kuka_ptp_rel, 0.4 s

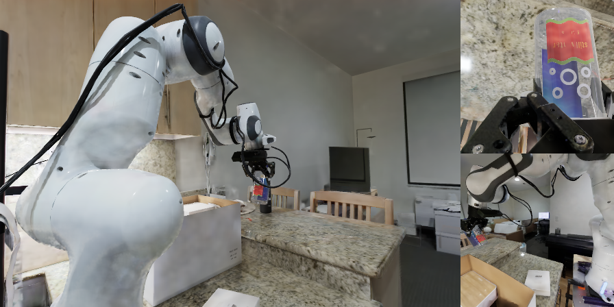R joints 18 15 1 -103 -3 142 7, 689 232 340, 37 9 -92, -25 97 0, 58. Camera -90 -342 455, 72 70 2, 70 -72 -3

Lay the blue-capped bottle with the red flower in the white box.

PTP_REL {A1 1.99, A2 3.48, A3 0.86, A4 10.76, A5 0.48, A6 -16.94, A7 3.27}
GRIP(17.7)
